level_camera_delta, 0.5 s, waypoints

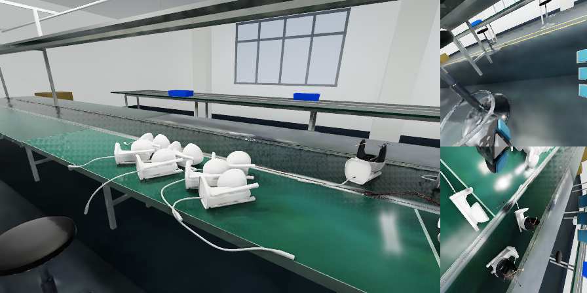R 538 26 391, -13 95 28, -38 22 -90, 142, tips -102 -33 150, -165 -201 126, -134 -218 125, -106 -237 122. L -446 790 345, -32 38 87, 95 7 31, 144, tips -105 35 147, -157 204 127, -127 221 126, -95 235 127. Base. Head 0 19. Camera 340, 0 31 95, 100 -1 0

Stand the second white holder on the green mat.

R500500500500500500499t500499500i500500500m500500500r500500500 L500500500500500500499i500501500m500500500r500500500 B521510522
